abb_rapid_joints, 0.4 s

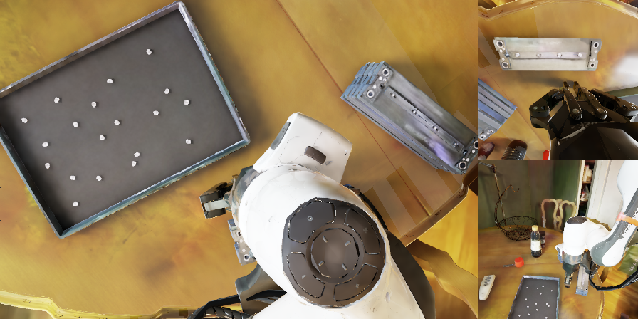R joints -10 31 18 -132 -31 161 18, 494 111 13, 0 0 -100, -29 96 0, 22. Camera 583 223 681, -9 -15 -98, 2 -99 15
MoveAbsJ [-9.8,31.1,18.2,-132.0,-31.1,160.6,17.7], vmax, fine, tool0;
g_MoveTo 22.3;

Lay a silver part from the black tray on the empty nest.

MoveAbsJ [-12.0,27.9,20.6,-133.3,-28.9,158.7,16.0], vmax, fine, tool0;
g_MoveTo 22.0;
